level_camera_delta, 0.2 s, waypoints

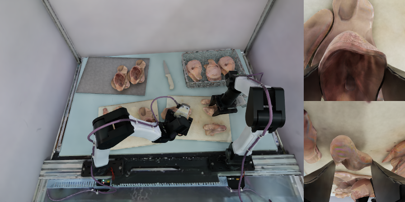R 277 888 482, -14 99 -1, 14 1 -99, 57. L 89 903 423, 37 56 74, 89 3 -46, 76. Camera 931, -5 85 53, 100 6 0

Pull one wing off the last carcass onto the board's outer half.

R493514496499497508481 L485517493496500509478
